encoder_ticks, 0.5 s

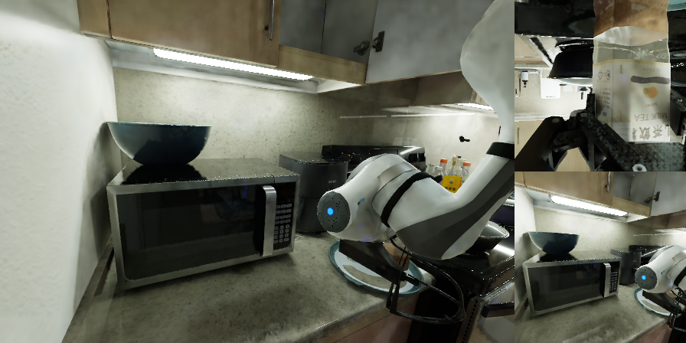R joints 10 6 4 -145 -74 103 152, 429 -134 162, 9 -94 -33, 100 10 -1, 65. Camera 169 468 413, 85 -48 -21, -48 -88 5
2157,2119,2095,402,1211,3218,3777,65

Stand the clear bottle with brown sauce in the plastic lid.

2141,2135,2103,421,1206,3226,3772,25
